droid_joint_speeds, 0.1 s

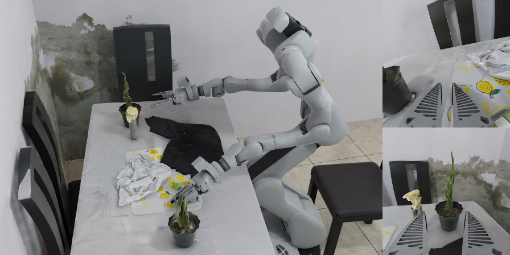R joints -84 -4 11 -123 9 -15 1, 528 -341 157, 96 -10 -25, -10 -99 0, 94. L joints 86 -10 4 -116 20 20 16, 464 290 44, 84 34 -43, 24 -93 -28, 25. Camera 525 1571 1294, -8 -82 -56, -100 10 0

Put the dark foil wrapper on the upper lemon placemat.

[0.00, 0.00, 0.00, 0.00, 0.00, 0.00, 0.00, 0.22, 0.05, -0.11, -0.35, 0.22, -0.53, -0.54, 0.33, 0.78]
